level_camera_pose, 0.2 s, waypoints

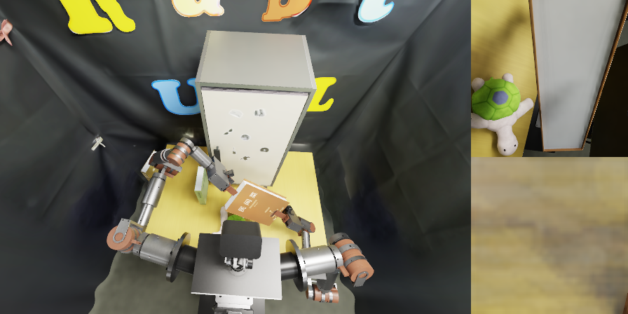R 220 1006 293, -79 -58 18, -17 50 85, 39. L 0 845 349, 62 73 -31, 16 -50 -85, 72. Camera 1396, 2 86 51, 100 -2 0
R555751323421442518483550585039 L500711337562573469516450415072

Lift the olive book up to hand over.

R555752323420442519484550585034
